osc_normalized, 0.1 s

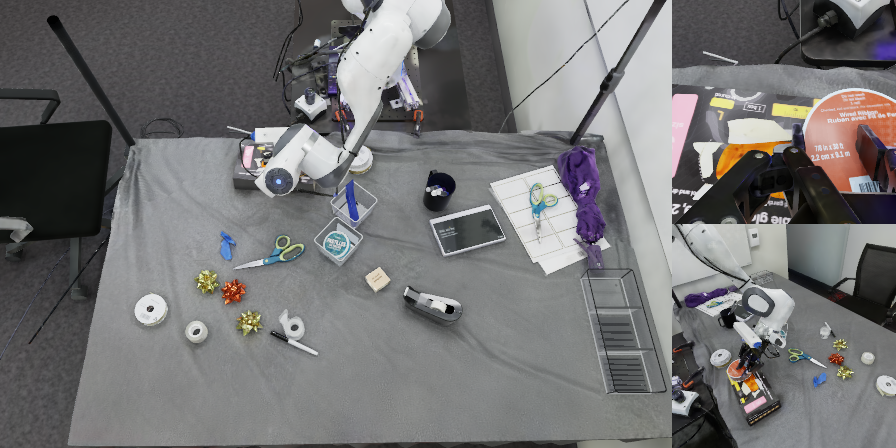R 330 -277 97, -71 0 -70, 1 100 0, 43. Camera 1221 -157 1392, -45 1 -89, 1 100 0

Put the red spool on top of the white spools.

[-0.031, 0.133, 0.029, 0.021, 0.000, -0.001, 0.74]
